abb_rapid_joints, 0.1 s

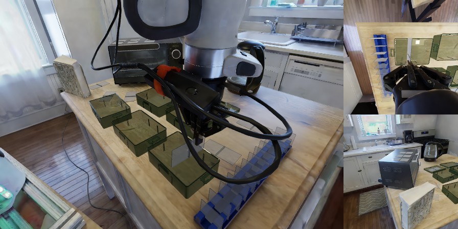R joints -23 14 -32 -126 12 134 -43, 315 -436 102, -1 5 -100, 33 94 4, 2. Camera 9 -560 384, 71 45 -54, 52 -85 -4
MoveAbsJ [-22.9,14.0,-32.2,-125.9,11.6,133.8,-42.9], vmax, fine, tool0;
g_MoveTo 2.0;

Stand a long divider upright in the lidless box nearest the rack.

MoveAbsJ [-22.6,12.6,-32.5,-127.8,12.3,135.9,-43.8], vmax, fine, tool0;
g_MoveTo 0.0;
